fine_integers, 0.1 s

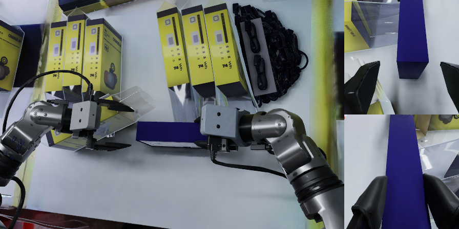R 244 -67 98, -2 89 -45, 100 1 -2, 38. L 245 78 111, 1 -83 -56, -100 -2 1, 67. Camera 150 -196 717, 19 28 -94, 8 -96 -27
24370,-6718,9751,-15362,-15371,-9299,3760,24479,7793,11103,16585,-16143,8657,6705

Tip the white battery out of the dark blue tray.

24371,-6716,9752,-15363,-15357,-9300,3152,24019,4866,8549,16490,-16220,8595,5832
